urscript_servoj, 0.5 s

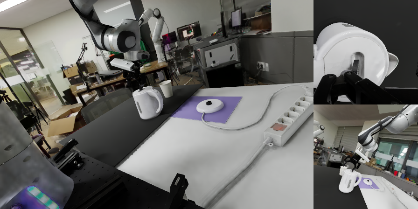R joints -9 35 29 -112 9 148 6, 585 256 193, -3 35 -93, 1 93 35, 88. Camera 26 -420 391, 66 66 -36, 58 -76 -30
servoj([-0.1621, 0.6145, 0.5090, -1.9626, 0.1611, 2.5792, 0.1130])
rq_move(1)

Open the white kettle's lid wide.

servoj([-0.1633, 0.6611, 0.5187, -1.9583, 0.1611, 2.6453, 0.0852])
